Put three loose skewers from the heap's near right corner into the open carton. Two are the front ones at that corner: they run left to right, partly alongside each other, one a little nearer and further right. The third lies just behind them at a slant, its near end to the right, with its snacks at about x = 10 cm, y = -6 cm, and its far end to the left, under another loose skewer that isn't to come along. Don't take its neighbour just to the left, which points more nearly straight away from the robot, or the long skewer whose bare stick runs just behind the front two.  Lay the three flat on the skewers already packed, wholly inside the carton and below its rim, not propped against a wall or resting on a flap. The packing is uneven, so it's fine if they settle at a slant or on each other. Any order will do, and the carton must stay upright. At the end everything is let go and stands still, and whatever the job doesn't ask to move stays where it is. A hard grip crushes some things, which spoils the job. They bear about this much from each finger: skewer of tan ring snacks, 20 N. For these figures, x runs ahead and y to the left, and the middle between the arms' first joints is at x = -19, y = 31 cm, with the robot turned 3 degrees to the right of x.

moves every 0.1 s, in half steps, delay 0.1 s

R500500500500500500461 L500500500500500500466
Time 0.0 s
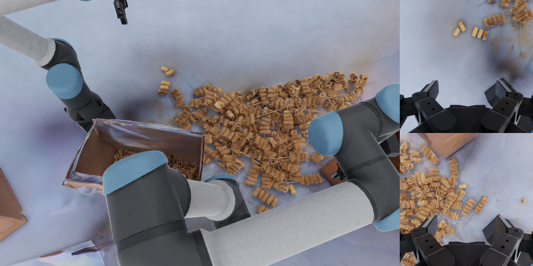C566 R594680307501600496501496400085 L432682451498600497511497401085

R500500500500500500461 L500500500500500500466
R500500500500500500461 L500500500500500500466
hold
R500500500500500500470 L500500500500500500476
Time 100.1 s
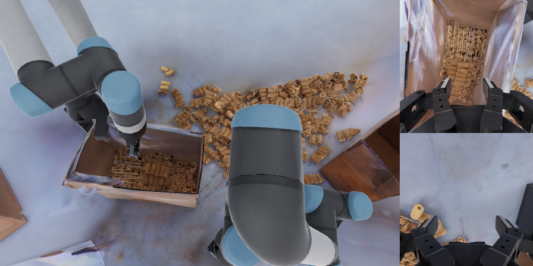C566 R586755285466594511429483431085 L455683322487599503496497600048

hold
hold
hold
hold
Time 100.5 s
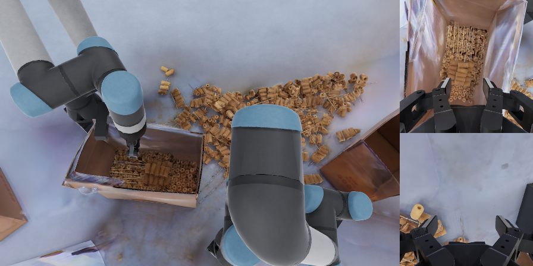C566 R586755285466594511429483431085 L455683322487599503496497600048

hold
hold
hold
hold
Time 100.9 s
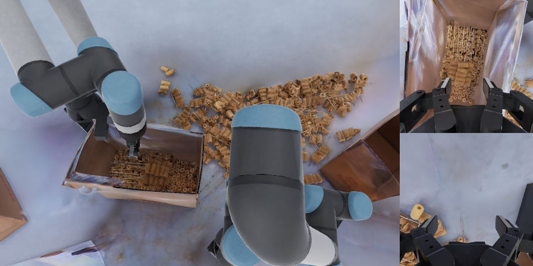C566 R586755285466594511429483431085 L455683322487599503496497600048

done
